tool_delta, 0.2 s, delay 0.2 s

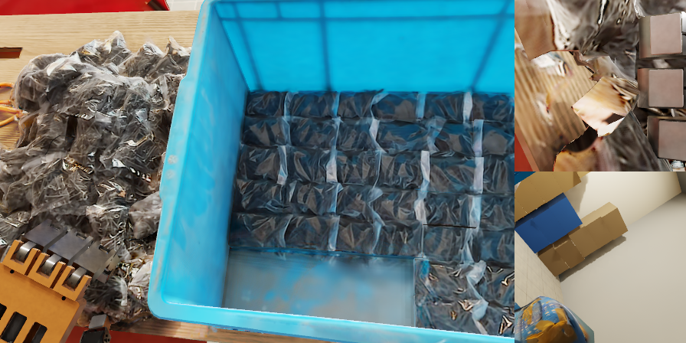R 338 635 -124, 14 37 92, -98 -4 17, 114, tips -129 -30 147, -226 -162 112, -204 -195 108, -175 -220 96. L -379 721 83, -17 98 6, -32 -11 94, 42, tips -134 59 129, -142 114 126, -113 135 125, -86 158 115. Camera 758, -16 92 36, 98 17 0

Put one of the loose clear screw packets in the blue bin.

R502502500500500500500i500500500m501500501r500500500 L507504472499497516499t500499501i500500500m501499500
